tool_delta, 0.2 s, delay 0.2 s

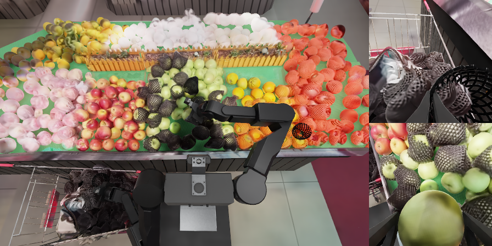R 14 904 514, -60 75 27, 38 -4 93, 74. L -519 1189 190, -89 37 27, 25 -12 96, 3. Camera 1121, -1 89 46, 100 1 0

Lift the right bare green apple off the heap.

R503497488501506503492 L615521477494525503497
